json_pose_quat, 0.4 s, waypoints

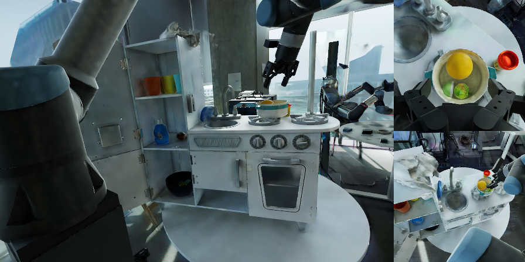R 742 -157 602, 22 37 -90, 86 -51 0, 85. Camera -83 -371 646, 77 59 -24, 58 -81 -10
{"arm": {"position": [0.742, -0.157, 0.602], "rotation": [0.110, -0.846, -0.484, -0.194], "gripper": 0.085}}

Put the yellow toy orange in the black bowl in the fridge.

{"arm": {"position": [0.761, -0.127, 0.529], "rotation": [0.129, -0.847, -0.482, -0.184], "gripper": 0.073}}
